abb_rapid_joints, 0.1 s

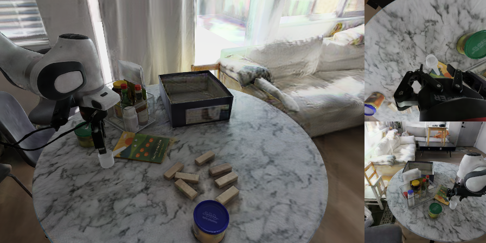R joints -8 15 8 -130 -3 146 41, 541 5 85, 0 1 -100, 63 77 1, 78. Camera 222 -531 569, 68 47 -57, 57 -82 0
MoveAbsJ [-8.0,15.4,8.1,-129.7,-3.2,146.5,41.3], vmax, fine, tool0;
g_MoveTo 78.3;

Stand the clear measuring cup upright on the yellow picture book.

MoveAbsJ [-7.8,15.8,7.7,-128.8,-4.2,145.7,42.4], vmax, fine, tool0;
g_MoveTo 78.0;
